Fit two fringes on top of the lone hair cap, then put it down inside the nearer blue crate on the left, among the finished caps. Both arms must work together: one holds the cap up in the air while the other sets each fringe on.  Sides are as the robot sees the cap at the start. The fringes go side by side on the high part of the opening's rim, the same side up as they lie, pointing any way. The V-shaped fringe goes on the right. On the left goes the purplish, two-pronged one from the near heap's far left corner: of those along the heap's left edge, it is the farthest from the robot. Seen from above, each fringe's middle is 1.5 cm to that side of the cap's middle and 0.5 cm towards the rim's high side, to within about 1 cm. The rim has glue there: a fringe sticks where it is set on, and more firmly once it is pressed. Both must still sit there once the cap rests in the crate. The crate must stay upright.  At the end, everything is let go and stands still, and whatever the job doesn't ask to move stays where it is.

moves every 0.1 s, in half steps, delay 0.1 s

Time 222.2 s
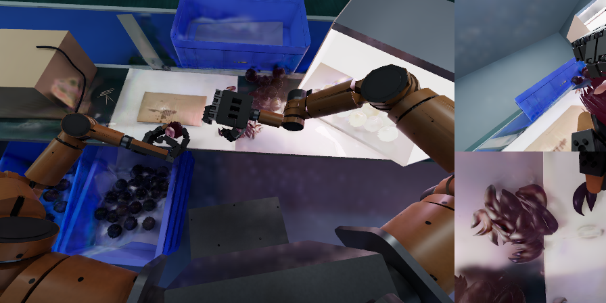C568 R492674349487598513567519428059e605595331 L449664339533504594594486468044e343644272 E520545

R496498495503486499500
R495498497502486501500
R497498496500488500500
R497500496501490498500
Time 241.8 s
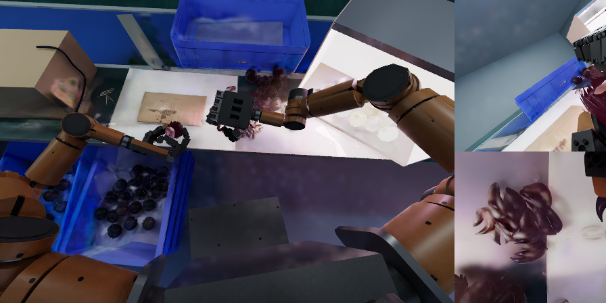C568 R494674349488598513565518426023e607594332 L449664339533504594594486468044e343644272 E520545

R496474495
R496474495
R498484499
R498484499499498502500
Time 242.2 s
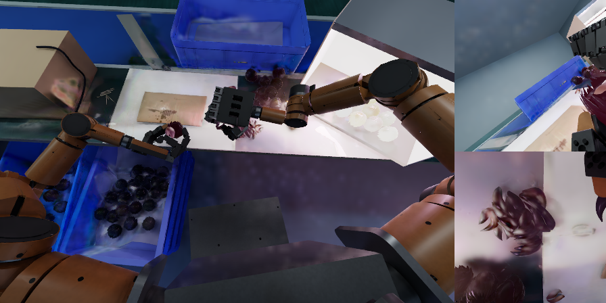C568 R493669349487598514566519427023e608590332 L449664339533504594594486468044e343644272 E520545

R497476496
R496472498
R495472497500498500500
R495474497
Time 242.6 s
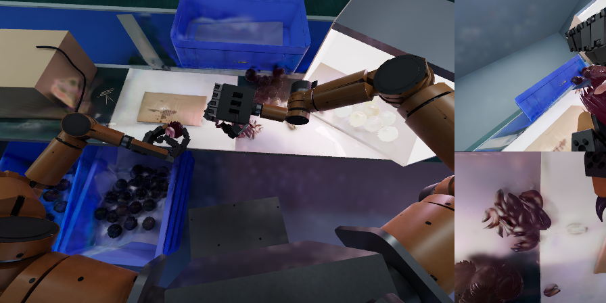C568 R492664348486598513567519428023e609587332 L449664339533504594594486468044e343644272 E520545

R496472498
R499484497
R498484499499498502500 L505500498500502500500
R496476498 L512500499500504500500
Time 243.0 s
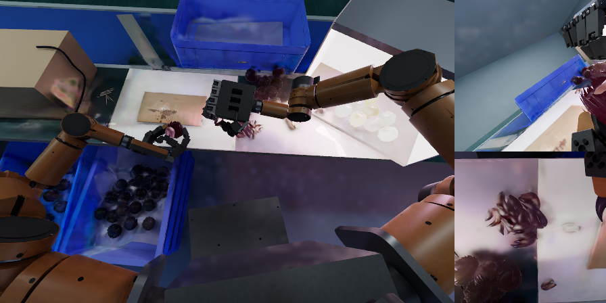C568 R492659347486598512567519429023e609583331 L449664339534504594593486467044e344644272 E520545

R496472498e496474491 L513500500501506498500
R496474495502498501500e495474488 L513500500501506498500
R496474495 L512502502500504500500
R496472498 L513500500500504500500
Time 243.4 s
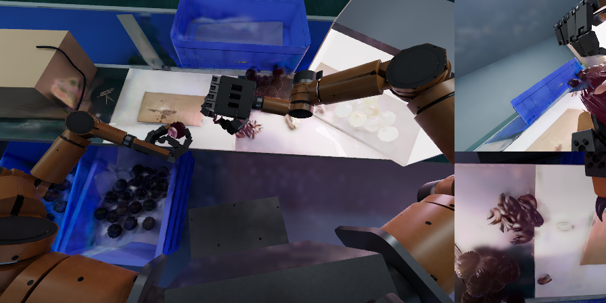C568 R491653347485598513568520429023e609579330 L452665339537504593592486463044e346645274 E520545

R498484499 L507500499
R494486495499498502500 L508500502500504500500
R489480490499496502500 L513500500500506500500
R489478492 L513500500500506500500
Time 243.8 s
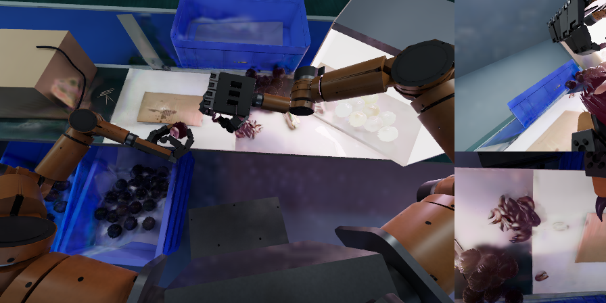C568 R489649345484598513569520430023e609576328 L455665339541504591590486460044e350645276 E520545

R489478492500496500500 L513500500500506500500
R488476489 L515500501500506500500
R490480493501498503500 L512500499
R488490489 L512500499500504500500
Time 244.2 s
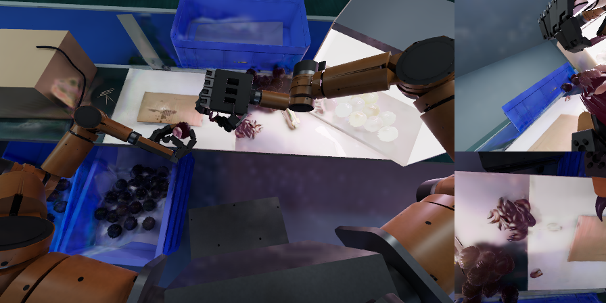C568 R487645343483598512570521432023e608574327 L457665339544504590589486457044e353646278 E520545

R481496485500496500500 L513500500500506500500
R478496482 L515500501498506499500
R479496484501498503500 L515500501500506500500
R480496483499496502500 L515500501500506500500
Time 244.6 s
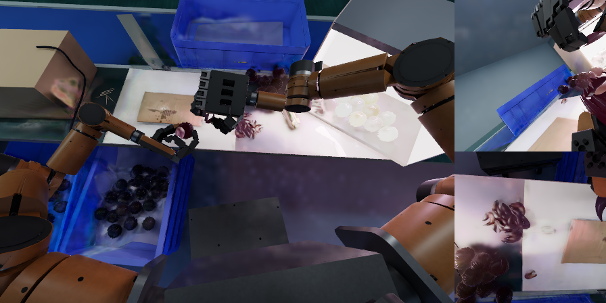C568 R483644340482598512571521433023e606574326 L460665339548504587587486453044e356646281 E520545

R486498488 L512500499
R484500487501498503500 L512500499500504500500
R481502484501496503500 L513500500500506500500
R481502484e480502487 L515500501500506500500
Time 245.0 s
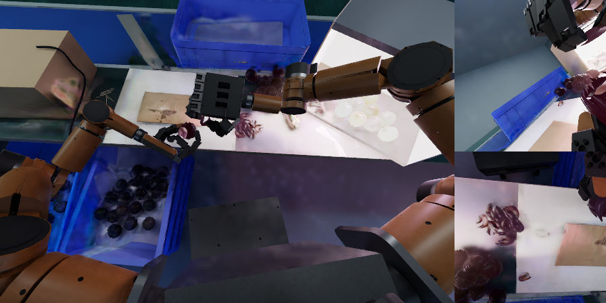C568 R479644337481597511573522435023e603576325 L463665339552504586585486449044e359646283 E520545

R482500486499496502500 L515500501500506500500
R486502488 L513500500500506500500
R489502492 L509500500
R493504492 L511500501500504500500
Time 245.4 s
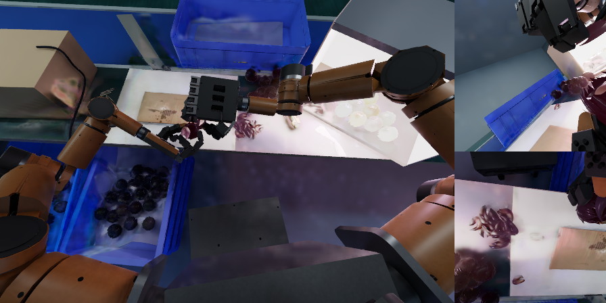C568 R476644334480597511574522437023e600577324 L466665339555504583583486446044e363645285 E520545

R498508495 L513500500500506500500
R497510496 L513500500500506500500
R497508496 L513500500
R497508496 L512500499500504500500
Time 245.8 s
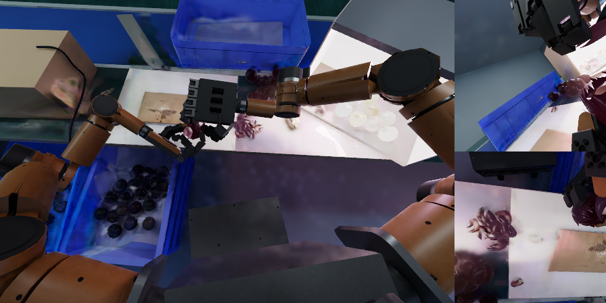C568 R475646333480597511574522437023e599578324 L469666339559504581581486442044e366645287 E520545

R497508496 L510500498
R499504497 L509500500500502500500
R501504498 L506500501500504500500
R501506498 L506500501
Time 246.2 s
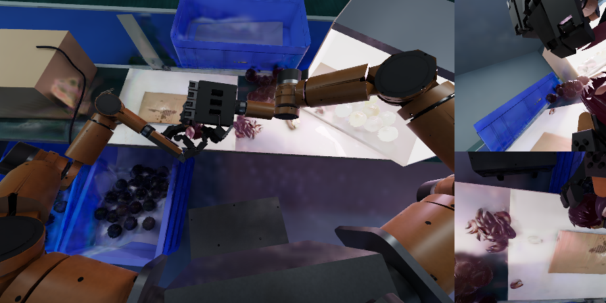C568 R475647333480597511574522437023e598579324 L471666339561504579579486440044e369644288 E520545

R501506498 L507500499500502500500
R500504500 L507500499
R500504500 L506500501500502500500
R501504498 L504500500
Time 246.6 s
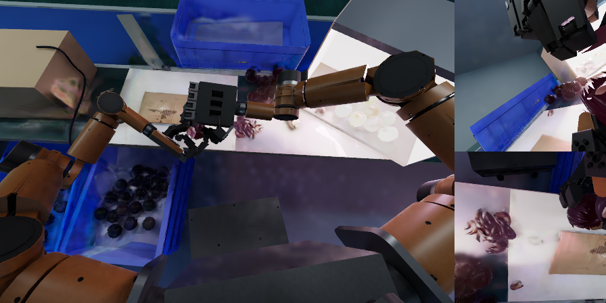C568 R475647333480597511574522437023e598579324 L472666339562504579578486439044e370644289 E520545

R499504497 L504500500500502500500
R498504499 L504502500
R500504500 L504500500500502500500
R501504498 L504500500
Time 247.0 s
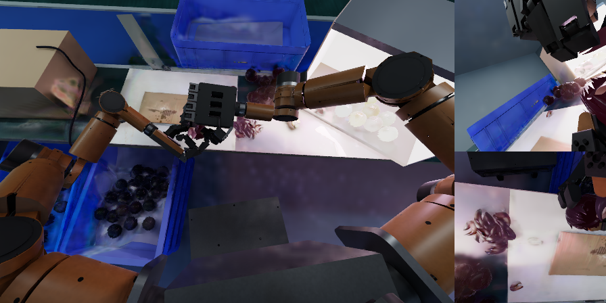C568 R475648332480597511574522437023e598580324 L473666339563504578577486438044e371644289 E520545

R501504498 L504500500500502500500
R500504500 L504500500
R500504500 L504500500500502500500
R500504500 L504500500
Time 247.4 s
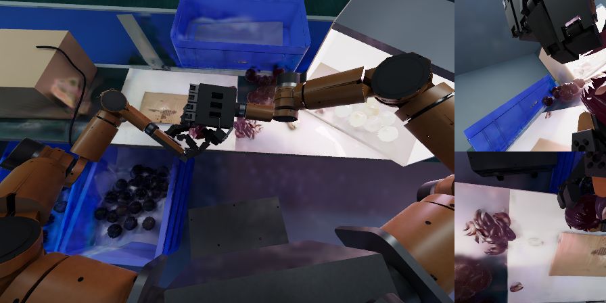C568 R475649332480597511574522437023e598580324 L474666339564504577576486437044e373643290 E520545

R501504498 L504500500500502500500
hold
hold
hold
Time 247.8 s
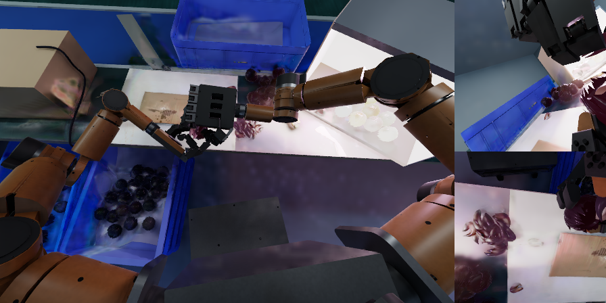C568 R475649332480597511574522437023e598581324 L474666339565504576576486436044e374643291 E520545

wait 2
R499502502497502501500
R497504501495504502500
R498504499495506502500
R500506500495508502500
R500506500495506502500
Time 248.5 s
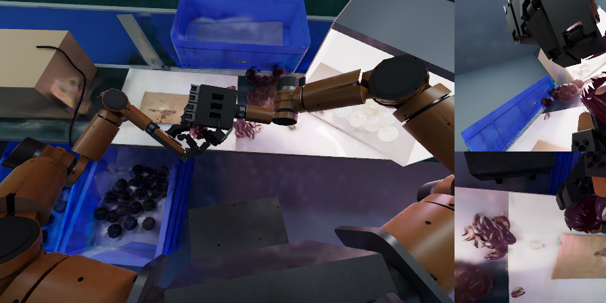C568 R475650332479597508571521433023e598582324 L474666339565504576576486436044e374643291 E520545

R498504499496506500500
R498504499496506500500
R498504499495504502500
R499504502495504502500
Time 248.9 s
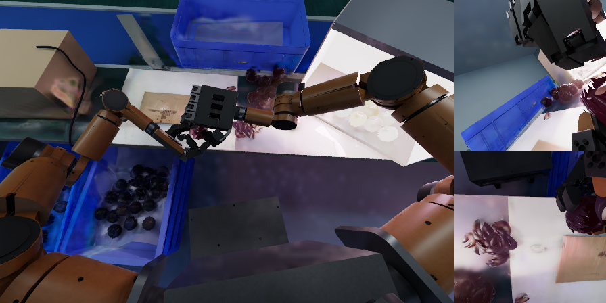C568 R474651332479598505568519429023e598584325 L474666339565504576576486436044e374643291 E520545

R500504500495506502500
R498506499495506502500
R498506499496504500500
R500504500
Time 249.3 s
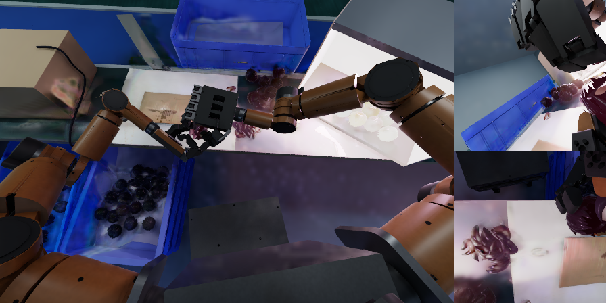C568 R474652332478598503565517426023e598585325 L474666339565504576576486436044e374643291 E520545

R500504500497502501500
R500504500
R500504500
R499504502
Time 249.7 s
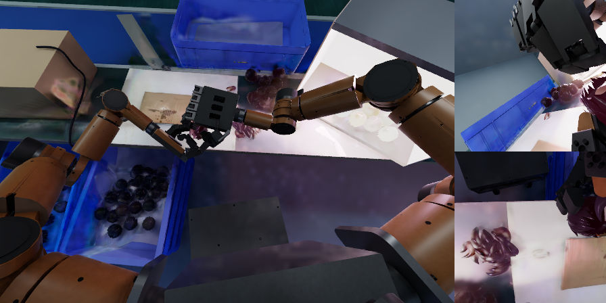C568 R474653332478598503565517426023e597586325 L474666339565504576576486436044e374643291 E520545

R499504502
R500504500
R500506500
R500506500
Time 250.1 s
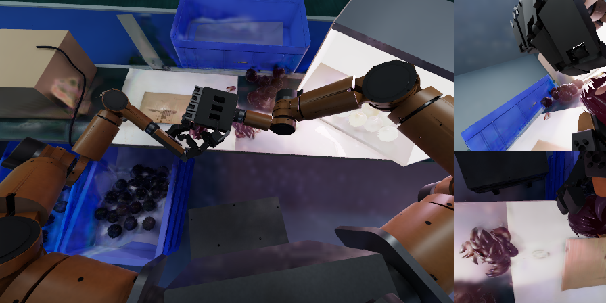C568 R474654332478598503565517426023e597586325 L474666339565504576576486436044e374643291 E520545

R500504500
R500504500
R500506500
R499506502
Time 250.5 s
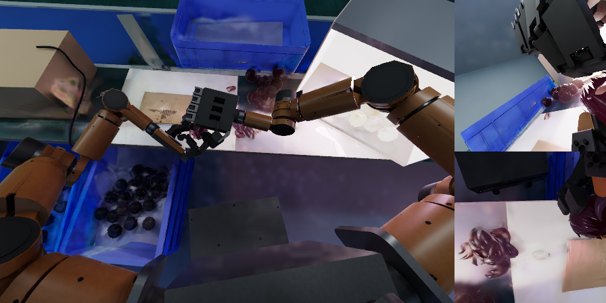C568 R474655332478598503565517426023e597587325 L474666339565504576576486436044e374643291 E520545

R499504502
R500504500
R500506500
R500506500
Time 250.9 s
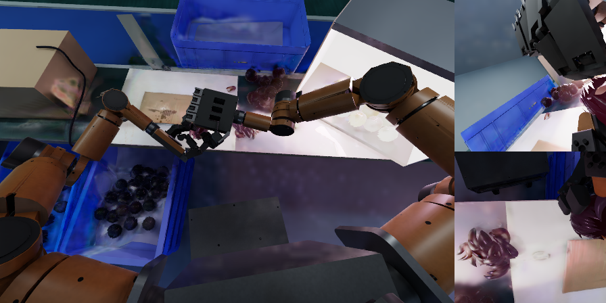C568 R474656332478597503565517426023e597588325 L474666339565504576576486436044e374643291 E520545

R500504500
R500504500
R500506500
R499506502
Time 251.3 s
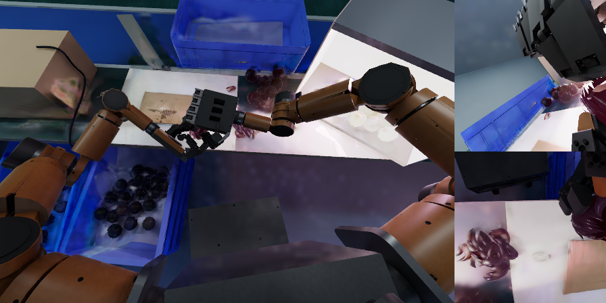C568 R474657332478597503565517426023e597588325 L474666339565504576576486436044e374643291 E520545

R501506503
R502504501
hold
hold
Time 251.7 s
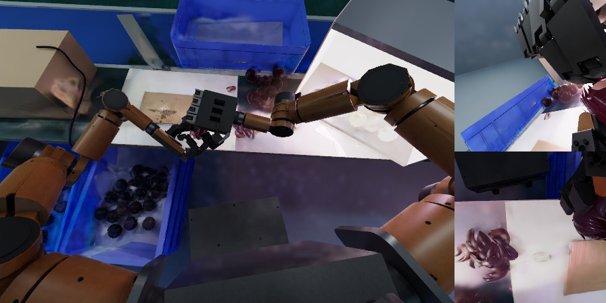C568 R474657332478597503565517426023e596589325 L474666339565504576576486436044e374643291 E520545

hold
hold
hold
hold
